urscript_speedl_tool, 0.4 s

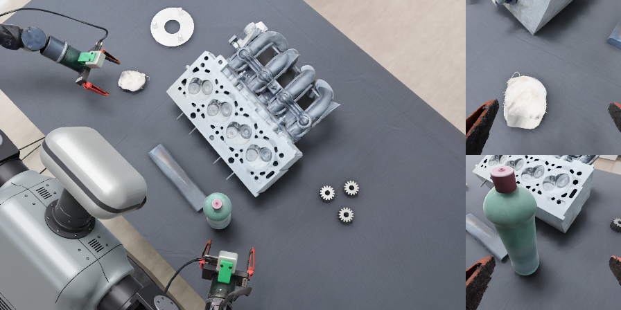R 2 1224 93, 18 44 88, 98 0 -20, 94. L -345 1327 594, 76 61 -21, -25 -2 -97, 94. Camera 1424, 1 96 26, 100 -1 0

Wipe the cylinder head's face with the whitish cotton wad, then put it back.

speedl(in_tool([0.000, 0.000, 0.000, 0.00, 0.00, 0.00]), a=5) # right
rq_move(0) # right
speedl(in_tool([0.009, 0.043, -0.071, 0.00, 0.00, 0.00]), a=5) # left
rq_move(0) # left
